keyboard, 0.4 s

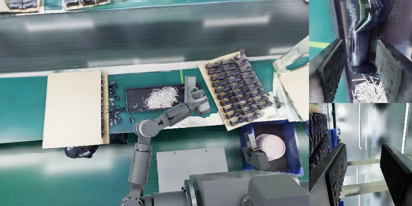R 495 1032 113, -28 -25 93, 2 -97 -25, 31. L 192 1098 394, -1 92 40, 1 40 -92, 28. Camera 1139, 0 96 27, 100 0 0

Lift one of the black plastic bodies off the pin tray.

R> x2 L> a2 f17 w7 x1
